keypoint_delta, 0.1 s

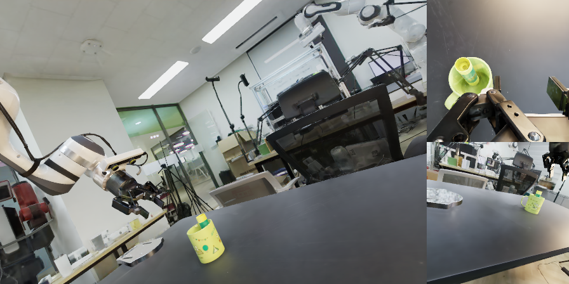R -227 69 626, 54 78 -33, -54 2 -84, 59. Camera 261, 2 -5 100, 90 44 0

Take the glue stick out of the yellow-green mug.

R525542535509487542556484531
